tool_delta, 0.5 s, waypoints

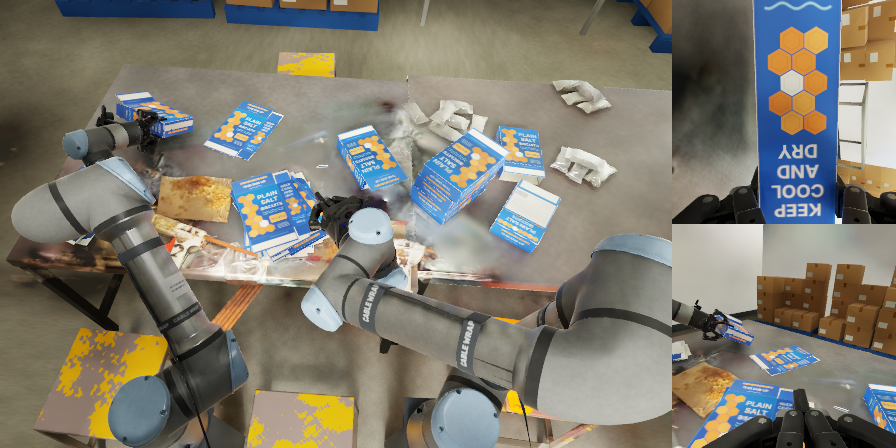R -26 772 596, -47 22 85, 86 -8 50, 0. L -565 942 1019, 42 48 77, 23 -88 41, 54. Camera 1037, 2 83 56, 100 -2 0

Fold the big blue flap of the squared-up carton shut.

R500500500500500500499 L500494503500500500460
